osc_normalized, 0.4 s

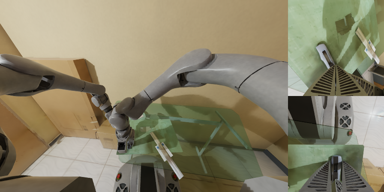R 206 130 23, 18 0 -98, -3 100 -1, 28. L 255 133 38, -25 -51 -82, -36 -74 57, 0. Base. Camera -119 24 602, 86 0 -51, 0 -100 0

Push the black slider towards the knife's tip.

[0.000, 0.000, 0.000, 0.000, 0.000, 0.000, 0.71, -0.011, -0.009, -0.047, -0.004, 0.006, 0.001, 1.00, 0.000, 0.000, 0.000]
